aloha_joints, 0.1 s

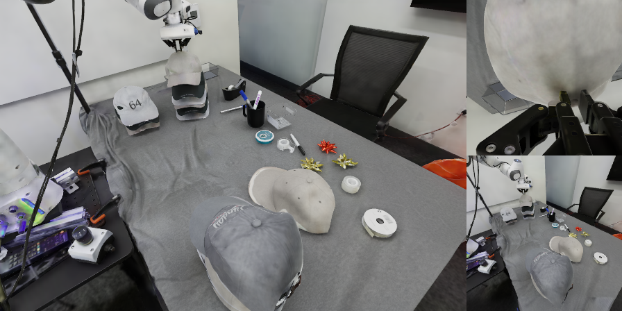R joints 13 37 14 -84 17 137 -54, 699 376 272, 14 42 -89, -91 41 5, 17. Camera 265 -715 617, 40 63 -67, 81 -58 -6
[0.235, 0.644, 0.236, -1.462, 0.295, 2.389, -0.946, 0.19]

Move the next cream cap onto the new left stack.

[0.231, 0.668, 0.231, -1.468, 0.292, 2.417, -0.959, 0.00]
